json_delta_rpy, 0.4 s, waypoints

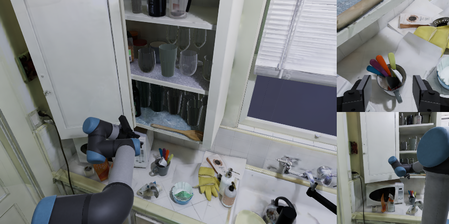R 487 -137 379, 19 -73 -66, -98 -14 -14, 44. Camera -410 -16 1192, 78 -24 -58, -30 -96 1

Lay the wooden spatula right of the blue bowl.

{"arm": {"position": {"x": -17.3, "y": -142.6, "z": 82.5}, "rotation": {"roll": 1.9, "pitch": -1.8, "yaw": -14.4}, "grip": 0.43}}
